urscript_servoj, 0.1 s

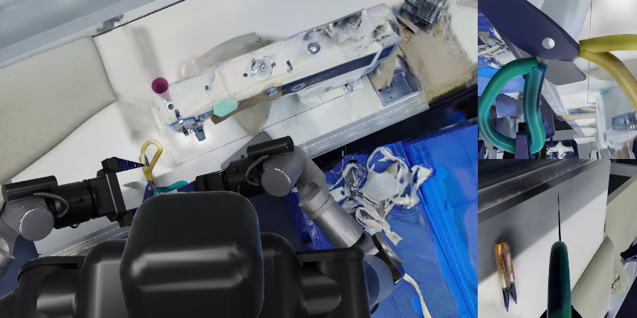R joints -6 -29 30 -120 -70 68 110, 188 59 140, -14 83 -55, -20 52 83, 9. L joints 25 61 -4 -135 88 48 -26, 203 141 160, 21 -69 -69, 97 24 6, 93. Camera 120 -81 1226, 12 0 -99, -6 -100 0
servoj([-0.0991, -0.4999, 0.5248, -2.0965, -1.2299, 1.1847, 1.9260]) # right
rq_move(232) # right
servoj([0.4285, 1.0683, -0.0775, -2.3605, 1.5343, 0.8356, -0.4546]) # left
rq_move(25) # left

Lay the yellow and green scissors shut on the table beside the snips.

rq_move(255) # right
servoj([0.4606, 1.0366, -0.0835, -2.3495, 1.5060, 0.8049, -0.5658]) # left
rq_move(15) # left
